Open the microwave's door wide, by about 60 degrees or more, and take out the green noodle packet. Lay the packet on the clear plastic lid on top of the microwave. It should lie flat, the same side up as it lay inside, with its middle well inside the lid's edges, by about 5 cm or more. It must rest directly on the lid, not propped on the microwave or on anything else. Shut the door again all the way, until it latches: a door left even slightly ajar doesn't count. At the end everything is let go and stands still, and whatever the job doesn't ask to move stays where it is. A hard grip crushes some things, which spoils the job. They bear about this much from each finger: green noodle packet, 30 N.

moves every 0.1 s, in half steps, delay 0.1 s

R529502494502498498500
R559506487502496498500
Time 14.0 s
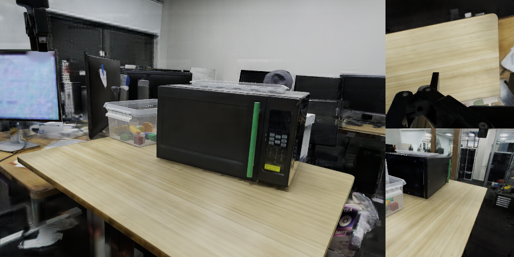C513 R391498434501600506434496575088e351423317

R586508481503494495500
R580506483503494495500
R586508483505492495500
R588508483505492493500
R598508481505490493500
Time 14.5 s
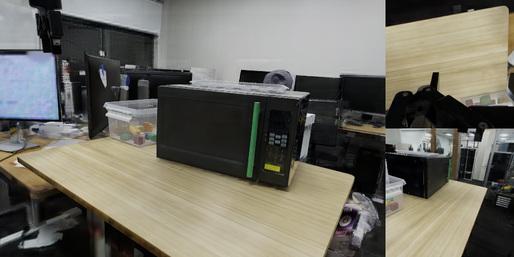C513 R403499432502600508432495573088e353423317

R581506484503492493500
R582506484503492493500
R586506483505492493500
R598506481505492493500
R582506484503492493500
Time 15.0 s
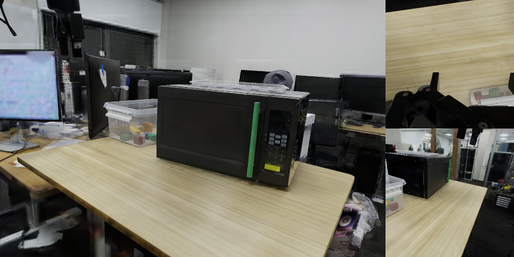C513 R417501428503599511429495571088e355423318

R586506483503492493500
R589506485502492491500
R599506483504490491500
R583502486503492493500
R587502485503492493500
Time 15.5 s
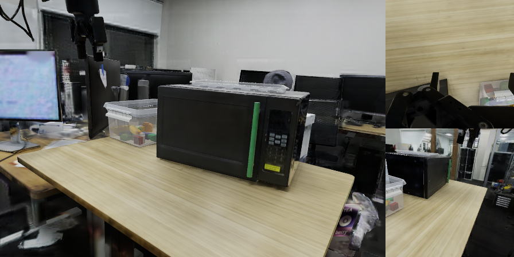C513 R432503425506599513427495568087e358423320

R591500487503492493500
R603500486505490493500
R588498491503492493500
R592498490503492493500
R594498492503492493500
